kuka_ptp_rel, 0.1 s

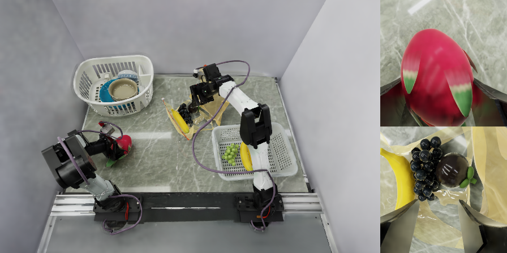R joints 23 132 116 -44 -20 0, 474 -44 108, 32 51 -80, 52 -80 -30, 54. L joints 36 92 40 -37 61 73, 256 328 51, 52 -71 -48, -70 -67 24, 79. Camera -174 12 962, 51 -2 -86, -1 -100 1

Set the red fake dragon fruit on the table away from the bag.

R: GRIP(54.9)
L: PTP_REL {A1 0.11, A2 0.12, A3 0.02, A4 0.14, A5 0.26, A6 0.19}
L: GRIP(37.9)
